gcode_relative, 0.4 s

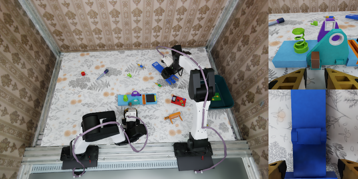R 487 -236 40, 24 16 -96, 56 -83 0, 67. L 234 25 41, 98 2 -18, 2 -100 -1, 24. Camera -138 -9 939, 49 1 -87, -3 -100 -2

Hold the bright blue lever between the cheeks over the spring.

T1 G91 G1 X0.3 Y0.5 Z-0.2 A0.0 B0.0 C0.0 S67.3
T2 G91 G1 X0.0 Y0.0 Z0.0 A0.0 B0.0 C0.0 S23.3
